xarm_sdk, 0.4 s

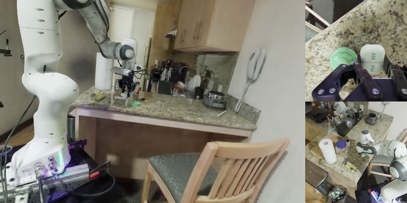R 479 125 59, 3 0 -100, -18 98 -1, 43. Camera -200 -662 349, 74 60 -29, 66 -74 16
arm.set_servo_cartesian([479.4, 125.3, 58.8, -179.7, 1.5, -169.5])
arm.set_gripper_position(427)

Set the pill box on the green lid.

arm.set_servo_cartesian([518.8, 73.5, 44.2, -179.9, -0.1, -150.7])
arm.set_gripper_position(30)
